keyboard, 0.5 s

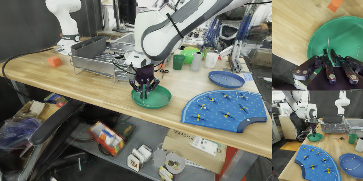R 42 397 575, 0 100 0, 99 0 13, 16. Camera 414, 1 54 84, 100 -2 0

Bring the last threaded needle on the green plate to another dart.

> a1 r1 x1
